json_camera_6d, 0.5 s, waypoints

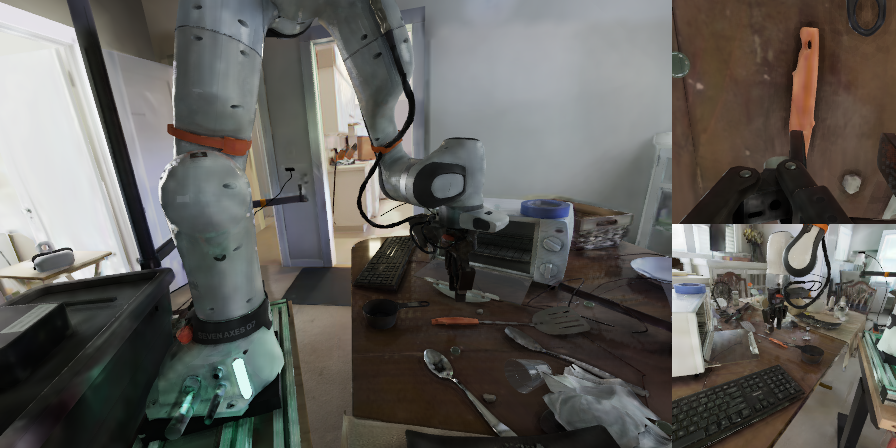R 285 160 643, 9 96 28, 11 -29 95, 46. Camera 431, -9 -96 -27
{"arm": {"position": [0.285, 0.160, 0.643], "rotation": [-0.990, 0.054, 0.128, 0.107, -0.291, 0.951], "gripper": 0.046}}

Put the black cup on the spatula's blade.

{"arm": {"position": [0.192, 0.151, 0.665], "rotation": [-0.995, 0.096, -0.036, -0.061, -0.270, 0.961], "gripper": 0.058}}
